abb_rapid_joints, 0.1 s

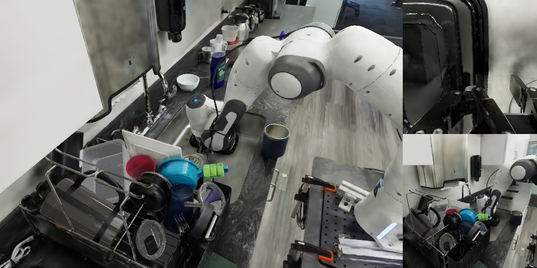R joints -5 63 -15 -92 -18 157 3, 624 -245 -116, 0 -34 -94, -1 94 -34, 38. Camera 308 590 705, 29 -71 -63, -92 -38 0
MoveAbsJ [-4.8,63.4,-14.6,-91.9,-17.7,157.0,3.1], vmax, fine, tool0;
g_MoveTo 38.1;

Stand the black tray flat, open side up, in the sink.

MoveAbsJ [-1.4,65.5,-19.2,-90.6,-20.3,157.4,7.0], vmax, fine, tool0;
g_MoveTo 45.1;
